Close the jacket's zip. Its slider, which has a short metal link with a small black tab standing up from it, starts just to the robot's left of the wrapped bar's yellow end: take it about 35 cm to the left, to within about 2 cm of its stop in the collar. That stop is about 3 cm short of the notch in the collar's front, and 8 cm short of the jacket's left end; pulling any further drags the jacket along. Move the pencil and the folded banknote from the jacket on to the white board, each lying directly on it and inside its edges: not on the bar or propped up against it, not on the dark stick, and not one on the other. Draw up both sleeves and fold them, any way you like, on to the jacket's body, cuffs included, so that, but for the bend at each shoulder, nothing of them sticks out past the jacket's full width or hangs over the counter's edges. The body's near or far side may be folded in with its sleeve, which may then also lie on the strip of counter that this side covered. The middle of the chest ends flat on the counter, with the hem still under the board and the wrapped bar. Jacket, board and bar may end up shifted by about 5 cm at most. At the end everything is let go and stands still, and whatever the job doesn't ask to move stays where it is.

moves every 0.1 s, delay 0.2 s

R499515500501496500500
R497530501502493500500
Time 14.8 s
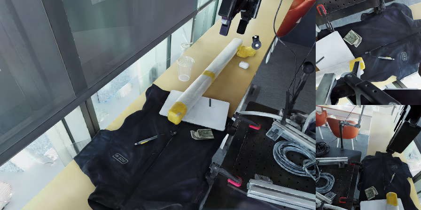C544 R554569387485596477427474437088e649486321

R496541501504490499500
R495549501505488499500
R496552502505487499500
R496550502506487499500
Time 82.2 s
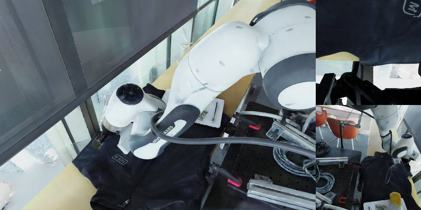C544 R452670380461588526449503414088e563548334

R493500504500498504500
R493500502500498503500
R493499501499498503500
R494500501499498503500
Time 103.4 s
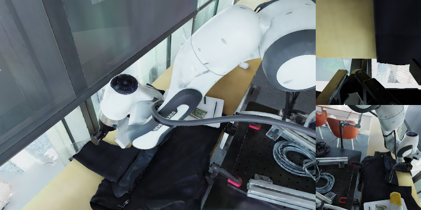C544 R451667380464591521450501413067e565545341

R502499499
R502499499
R502499499
R502499499
R502499499
R502499499
R502499499
R502499499
R502499499
R502499499
R502499499
R502499499
R502498499
R501498499
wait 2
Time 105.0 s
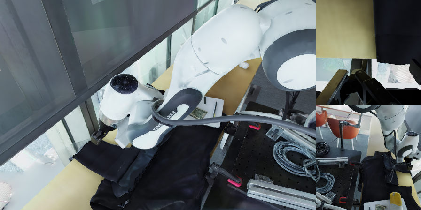C544 R451667380464591521450500413067e565545341

hold
hold
hold
hold
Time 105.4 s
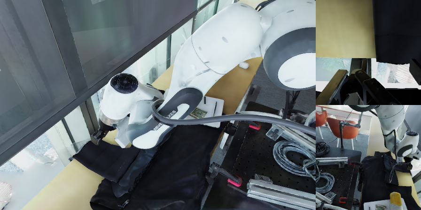C544 R451666380464591521450501413067e565545341

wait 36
R495514504
R491526508
R488534510
R487534510
R486531510
R486526510
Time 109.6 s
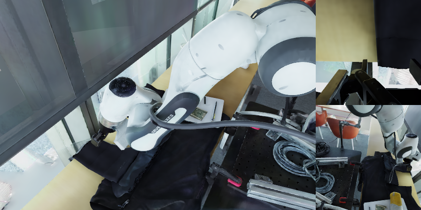C544 R450672381465591522449501414067e564549341

R487521509
R489514507
R490512506
R491511506
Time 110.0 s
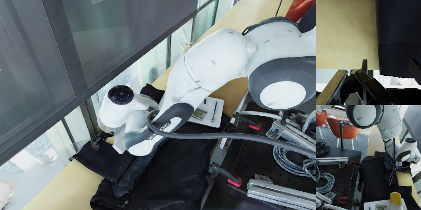C544 R448679382465591522449501414067e563558342

R492511505
R493512505
R494513505
R494513505499497501500
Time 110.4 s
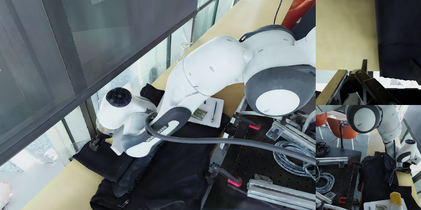C544 R446681383465591523449502414067e563562343

R495510504499497501460
R496507504499497501460
R497504503498498501460
R497503502498498501460
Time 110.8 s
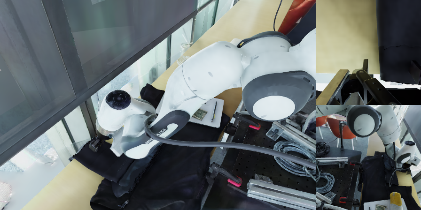C544 R445684384465591523449502414060e563566343

R498503503499498500460
R501503506500498500464
R501503505500498500470
R502502505500499500470
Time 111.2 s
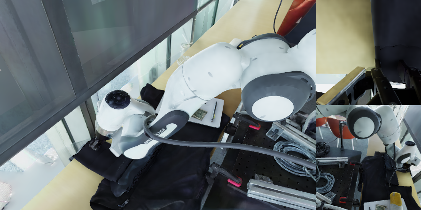C544 R444684383464591521449500414031e563567344

R502501504500499500470
R501500503
R501500502
R501500502
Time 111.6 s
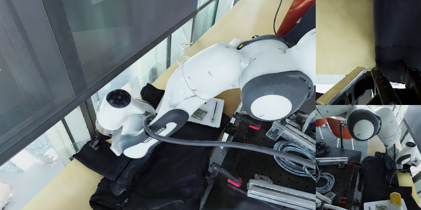C544 R444685384464591520450499413030e563568345

hold
hold
hold
hold
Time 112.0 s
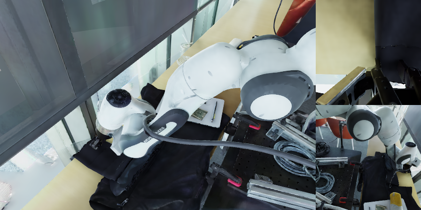C544 R444685384464591520451500413030e563568345

hold
hold
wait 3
R503479499
R505459497
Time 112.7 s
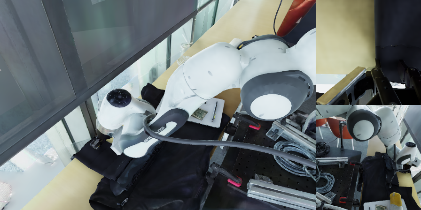C544 R444685385464591520451500413030e563568345

R509439495
R514425491
R524421486
R532423480
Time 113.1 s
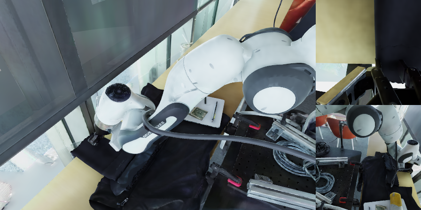C544 R443679385463590520451499413030e563564345

R542428475
R548432471
R553436468
R545454473
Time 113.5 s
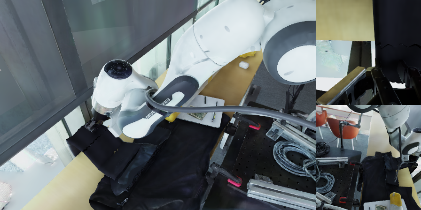C544 R446656383462590520451499413030e567542343

R547455471
R548461471
R550463469
R545469473
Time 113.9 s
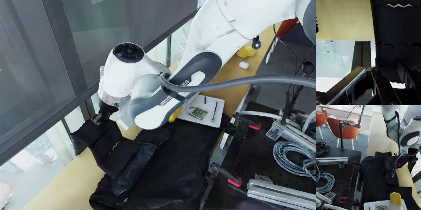C544 R456643378463591520452500412030e574525339

R547473472
R548476471
R542480474
R545480473
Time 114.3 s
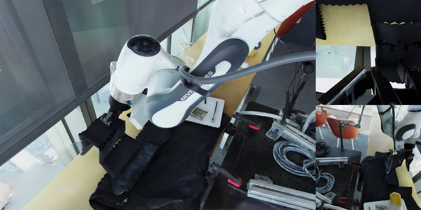C544 R466636372464591520452500412030e581514335

R547479472
R541481475
R538492477
R534502479
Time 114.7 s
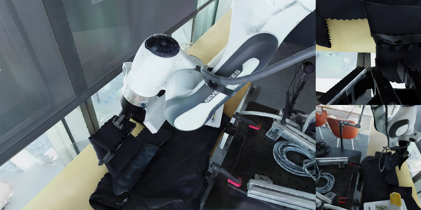C544 R476633366464591520452500412030e587507331

R525515484
R517525489
R510530494
R504534497
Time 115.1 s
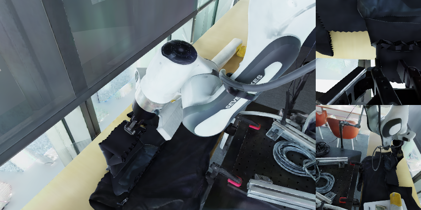C544 R484635362464591520452500412030e589504328

R501525498
R499524499
R497520500
R496518501
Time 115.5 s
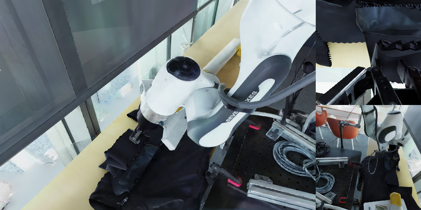C544 R486644361464591519452500412030e585508327

R496513501
R499515500
R502517498
R503518498
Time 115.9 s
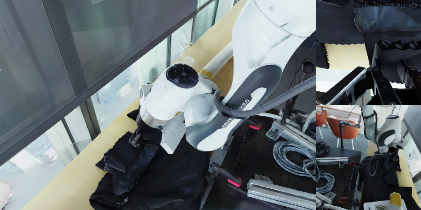C544 R485648362463591520453500412030e582511327

R504519497500503499490
R506520496500503498490
R507521496499503498490
R508522495499503498490
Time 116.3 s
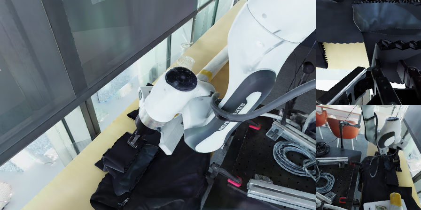C544 R483650362462590520453500412030e580513327

R509520495499503498532
R509517494499503498532
R510515493499503497532
R507509493499503498524
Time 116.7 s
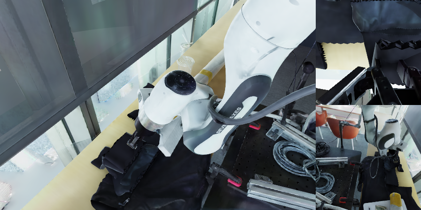C544 R483653363462590521453500412034e579515327

R503502492499503500515
R500499489498502500507
R499497488
R499497489
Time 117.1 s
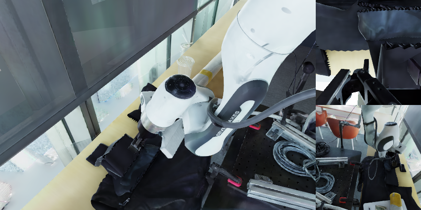C544 R485656364464591521451501413062e577517327

R500497493
R501497496
R501497499
R502497500
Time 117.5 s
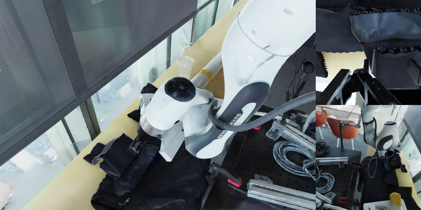C544 R485656361464591521451500413062e577517326

R502498500
R502499501
hold
hold
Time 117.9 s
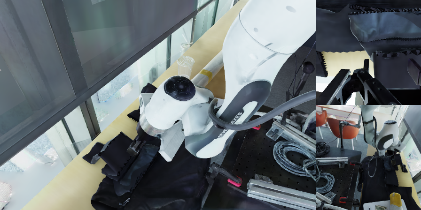C544 R485656361464591521451500413062e578516326

hold
hold
hold
hold
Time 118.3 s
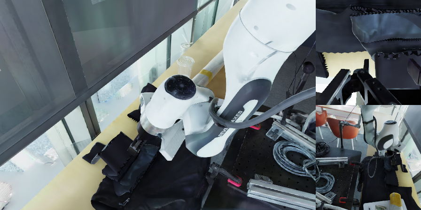C544 R485656361464591520450500413062e578516327

hold
hold
hold
hold
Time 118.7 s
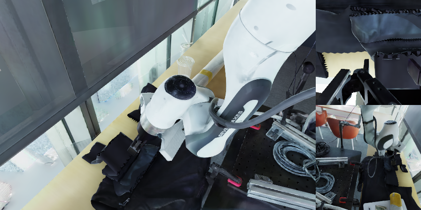C544 R485656361464591520450500413062e578516327

hold
hold
hold
hold
